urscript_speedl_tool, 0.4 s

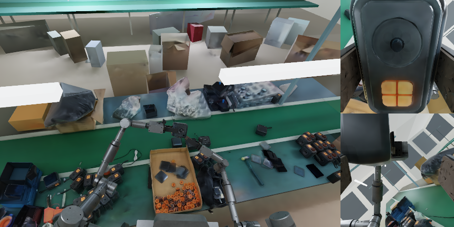R 141 917 669, -85 -41 33, -5 69 72, 78. L 53 841 685, 99 16 -2, 9 -64 -77, 53. Camera 1252, 2 71 70, 100 -3 0

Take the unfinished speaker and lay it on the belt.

speedl(in_tool([0.016, -0.065, 0.009, 0.15, 0.18, -0.07]), a=5) # right
rq_move(1) # right
speedl(in_tool([0.000, 0.000, 0.000, 0.00, 0.00, 0.00]), a=5) # left
rq_move(131) # left
